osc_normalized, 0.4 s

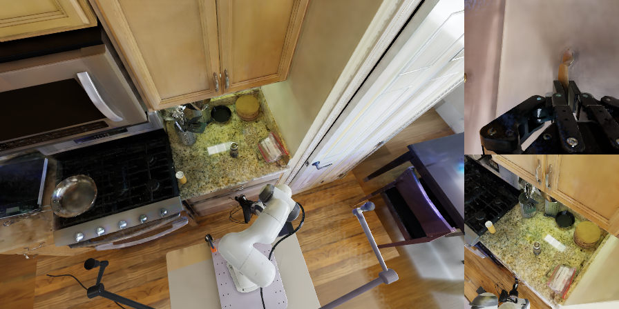R 420 -87 -289, 67 58 -46, 56 2 83, 13. Camera 4 59 1400, 42 -11 -90, -25 -97 0

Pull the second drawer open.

[-0.166, -0.003, 0.002, 0.016, 0.096, 0.021, 0.41]
